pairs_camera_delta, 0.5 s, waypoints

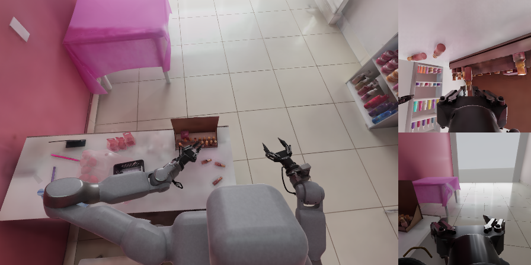R 366 44 989, -31 -70 65, 95 -29 15, 88. L 12 58 1029, 62 -52 59, -76 -59 27, 14. Camera 1045, -1 -43 -90

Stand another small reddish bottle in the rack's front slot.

L: position x=+0 y=-7 z=+15 rotation rx=-0.1 ry=-0.7 rz=-1.3 grip=-14
